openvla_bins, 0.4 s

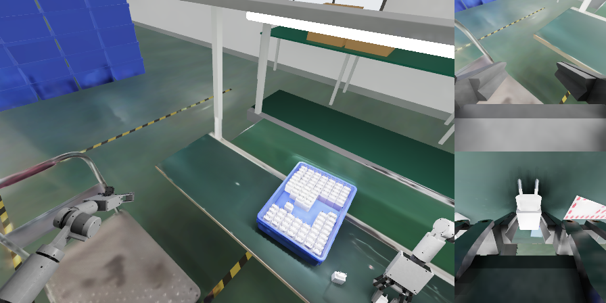R 557 544 777, -33 89 31, 74 45 -50, 36. L -467 191 971, 1 0 100, 100 1 -1, 74. Base. Camera 956, 0 -74 -68

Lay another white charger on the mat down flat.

128 128 129 128 128 128 167 128 128 128 128 128 128 255 128 128 128
